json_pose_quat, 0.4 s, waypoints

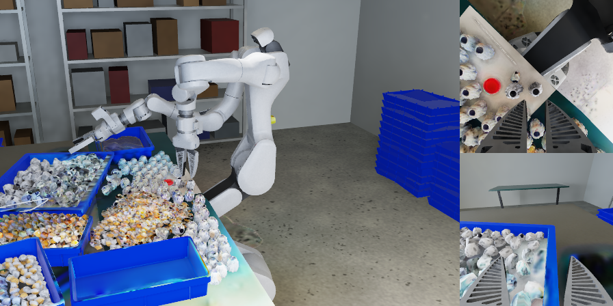R 514 -217 118, 89 2 -46, 1 -100 -3, 119. L 41 76 79, 1 0 -100, -80 60 -1, 35. Base. Camera 166 1863 816, -15 -93 -34, -99 16 0
{"right": {"position": [0.514, -0.217, 0.118], "rotation": [0.016, -0.853, 0.004, -0.521], "gripper": 0.119}, "left": {"position": [0.041, 0.076, 0.079], "rotation": [0.003, -0.445, 0.895, -0.003], "gripper": 0.035}, "base": [0.000, 0.000, 0.000]}

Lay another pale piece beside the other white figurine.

{"left": {"position": [-0.002, 0.230, 0.079], "rotation": [-0.002, -0.628, 0.778, 0.013], "gripper": 0.037}}
